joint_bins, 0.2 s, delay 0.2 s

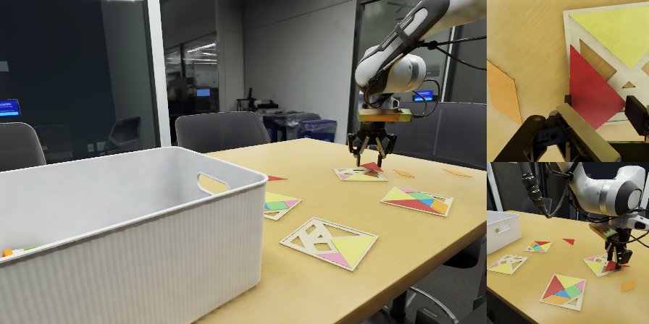R joints -39 32 21 -103 -16 133 29, 617 -218 28, 0 1 -100, 63 78 0, 59. Camera 26 535 273, 86 -45 -26, -47 -88 -2

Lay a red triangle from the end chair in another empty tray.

129 129 127 126 128 132 130 54
